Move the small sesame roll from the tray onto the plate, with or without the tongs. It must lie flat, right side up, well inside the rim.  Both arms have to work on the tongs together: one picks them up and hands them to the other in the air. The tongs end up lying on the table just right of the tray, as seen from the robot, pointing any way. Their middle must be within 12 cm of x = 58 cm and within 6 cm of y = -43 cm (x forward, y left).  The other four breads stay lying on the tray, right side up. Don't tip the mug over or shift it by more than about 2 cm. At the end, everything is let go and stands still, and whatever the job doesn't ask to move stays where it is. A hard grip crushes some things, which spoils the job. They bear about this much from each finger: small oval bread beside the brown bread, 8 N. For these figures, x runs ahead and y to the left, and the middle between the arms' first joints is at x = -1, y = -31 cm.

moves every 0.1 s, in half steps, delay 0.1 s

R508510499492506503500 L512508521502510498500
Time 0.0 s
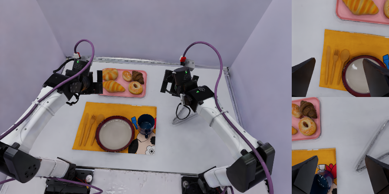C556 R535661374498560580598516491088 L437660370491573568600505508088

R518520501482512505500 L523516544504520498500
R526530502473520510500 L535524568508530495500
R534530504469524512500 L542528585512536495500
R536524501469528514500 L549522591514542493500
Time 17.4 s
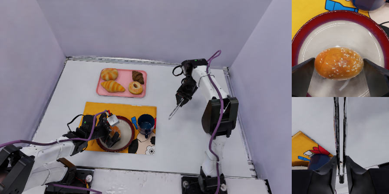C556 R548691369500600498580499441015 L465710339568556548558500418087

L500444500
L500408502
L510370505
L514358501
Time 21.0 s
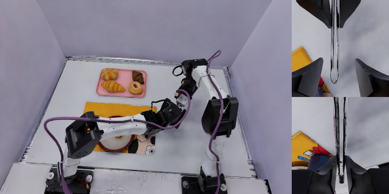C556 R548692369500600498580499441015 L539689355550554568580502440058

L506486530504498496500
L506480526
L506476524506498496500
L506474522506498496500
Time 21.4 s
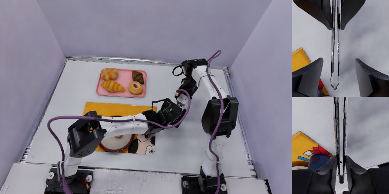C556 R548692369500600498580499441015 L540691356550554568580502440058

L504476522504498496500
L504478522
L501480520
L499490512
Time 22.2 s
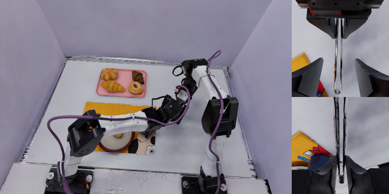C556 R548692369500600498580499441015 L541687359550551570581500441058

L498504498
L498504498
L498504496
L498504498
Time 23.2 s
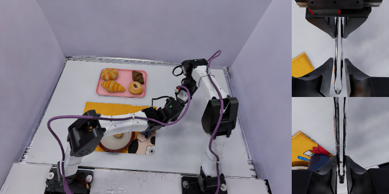C556 R548692369500600498580499441015 L540687359550551569581501441018

L500500498500500500485
L500502498500500500486
L498500500500500500486
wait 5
R500500500500500500533
R500500500500500500533
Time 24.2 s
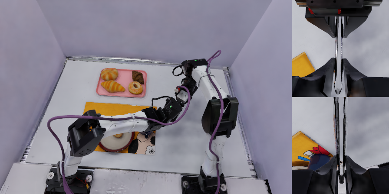C556 R548692369500600498580499441015 L540688359550552569581501441015

R500500500500500500530
L502496500
L504494502
L506492502
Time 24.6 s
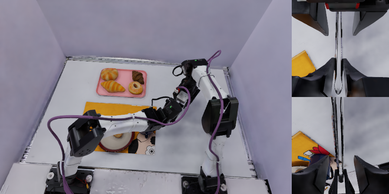C556 R548692369500600498580499441046 L540689358549553569581502441015

L506492502
R506474506506500498500 L506492502
R511450513510500493500 L504492504
R531428506517500489500 L504492504
R550416496521500484500 L504492502
R559428480517500483500 L504494502
R572434473517500481500 L504496502
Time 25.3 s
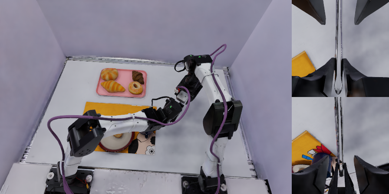C556 R550682371503600508580502440046 L540688359550552569581502441015

R578448468513500481500 L502496502
R578456468511498479500
R580454472515498479500 L495500514500494500490
R578452474517496479500 L490502529500490500490
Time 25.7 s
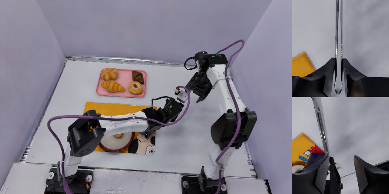C556 R561671367511598518579503439046 L540688359550552569581501441015

R576452476517496479500 L485504539500486500490
R575452481517496481500 L475508564500476500490
R575454485519496481500 L468506585502468500490
R554474494511496485500 L465502597502462498490
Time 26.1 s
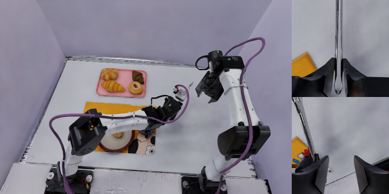C556 R571662361518595526580502439046 L538690363547552571583502444015

R534490504507496487500 L459504599502458498490
R515502515501496492500 L455506596500458500490
R507510520500496494500 L453510592500456500490
R507510518 L452512590498460502490
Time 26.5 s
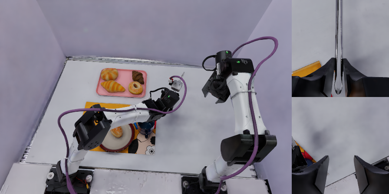C556 R576659358522593530580501440046 L534691377536551578591501458015

R505510520 L450512590498464502490
R505512518 L448512590498474502490
R503510516 L448514590498482502490
R501508510 L452524586498488502490
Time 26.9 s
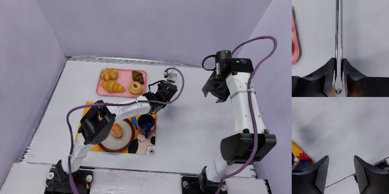C556 R577659360523592531581500441046 L529693390525551582595501470015

R500502504 L464532581498494502490
L480552562
L495566544
L506570528
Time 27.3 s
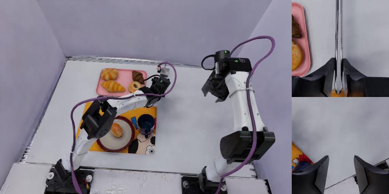C556 R577660361523592530581499441046 L522699402520552583597502476015

L512570521
L509560515
L503556512
L496546506
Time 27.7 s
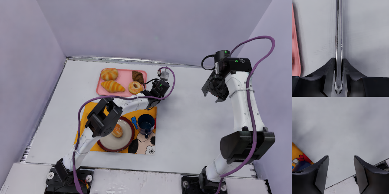C556 R577660361523592530581499441046 L524709404522552583597501474015

L494536504
L492524505500498502532
L492516505500498502532
L492514505500498502528
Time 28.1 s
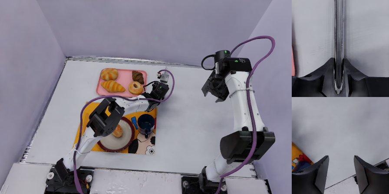C556 R577660361523592530581499441046 L525713405523551583596500474031

L490518501
L486522499496498506500
L484524497495498508500
L484526497495498508500
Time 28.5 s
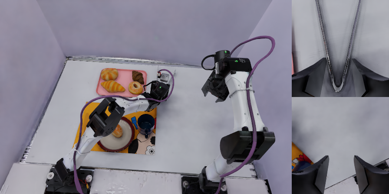C556 R577660361523592530581499441046 L525712405524549584596499474046

L483502489495498508500
L481478483494498506500
L482444475496498506500
L484408471
L492388476
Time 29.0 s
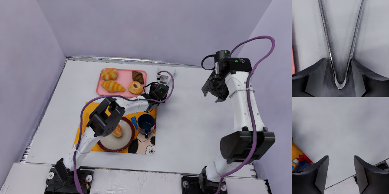C556 R577660361523592530581499441046 L523715403521554582596502474046

L494364476506498496500
L498364478506498494500
L498378474504500496500
L502388474
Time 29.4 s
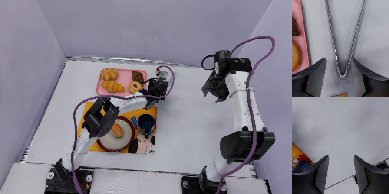C556 R577660361523592530581499441046 L520704402520554582597503475046

L508404477506500494500
L513404479506500494500
L515400481507500491500
L515398483507500489500
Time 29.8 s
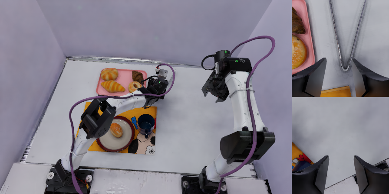C556 R577660361523592530581499441046 L519701400518556581597505475046

L515392485509500489500
L515392487509500487500
L515394487509500487500
L515396485509500487500
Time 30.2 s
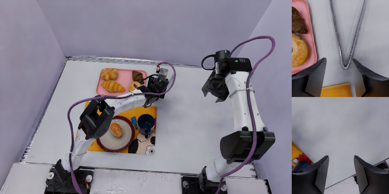C556 R577660361523592530581499441046 L519698399518556581597506475046

L515400483509500489500
L517404485509500487500
L517410487509500487500
L515414489509500487500
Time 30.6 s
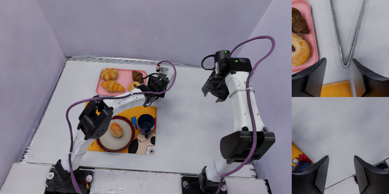C556 R577660361523592530581499441046 L519695399518556581597506475046

L515416489509500487500
L515416491509500487500
L516420493509500487500
L512438495509498489500
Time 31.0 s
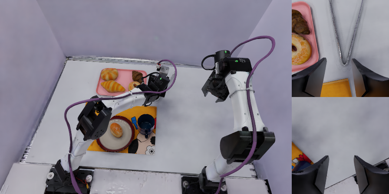C556 R577660361523592530581499441046 L520690398519555581596505474046

L504474498504498494500
L498510500
L498528502
L498530502
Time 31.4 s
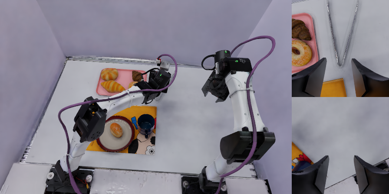C556 R577660361523592530581499441046 L521681397522550584597500475046

L498530500496500504500
L498528502496500504500
L498528500496500504500
L498528500496500504500
L498526500
L498522500
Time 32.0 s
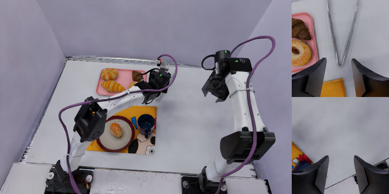C556 R577660361523592530581499441046 L521682397521550584597500475046

L496514500
L496506500
L496502500
hold
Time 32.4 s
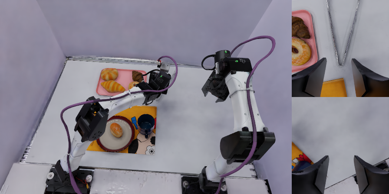C556 R577660361523592530581499441046 L521684397521551583597501475046

hold
hold
hold
L502496500
